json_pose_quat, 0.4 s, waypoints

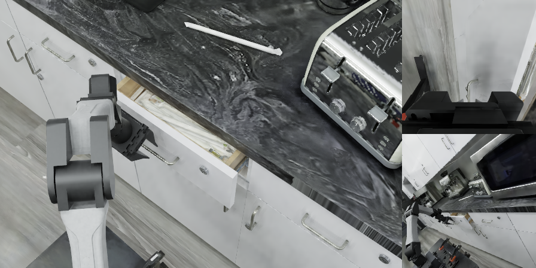R 402 269 -105, 41 -2 -91, 91 -1 41, 31. Camera -14 -213 965, 42 33 -85, 62 -78 0
{"arm": {"position": [0.402, 0.269, -0.105], "rotation": [0.154, 0.698, 0.685, 0.141], "gripper": 0.031}}

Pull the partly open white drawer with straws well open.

{"arm": {"position": [0.413, 0.287, -0.130], "rotation": [0.149, 0.695, 0.689, 0.141]}}
